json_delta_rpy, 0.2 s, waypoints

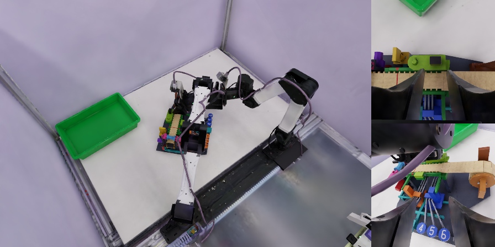R 349 -100 159, 49 87 -4, 82 -47 -34, 51. L 422 41 150, 64 59 -49, 68 -74 -1, 38. Camera -167 411 1055, 45 -33 -83, -60 -80 0

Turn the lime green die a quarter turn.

{"right": {"position": {"x": -0.1, "y": 0.0, "z": -0.1}, "rotation": {"roll": 0.1, "pitch": 0.1, "yaw": 0.1}}, "left": {"position": {"x": 7.8, "y": 8.1, "z": -14.9}, "rotation": {"roll": -0.2, "pitch": 0.5, "yaw": -0.6}, "grip": 0.45}}
